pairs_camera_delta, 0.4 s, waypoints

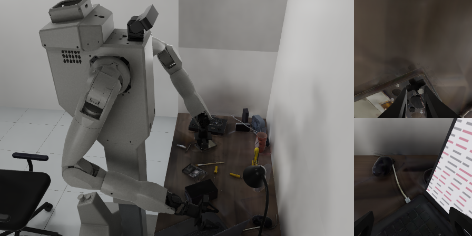R 175 452 1499, 93 35 11, -11 56 -82, 89. L 155 181 2063, -1 82 58, -100 3 -5, 20. Base. Camera 1334, 0 -83 -56

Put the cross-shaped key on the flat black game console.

R: position x=+0 y=+0 z=+0 | L: position x=-2 y=+2 z=+0 rotation rx=-0.1 ry=+0.2 rz=+0.1 grip=-3 | base forward=+0 left=+0 turn_left=+0.0
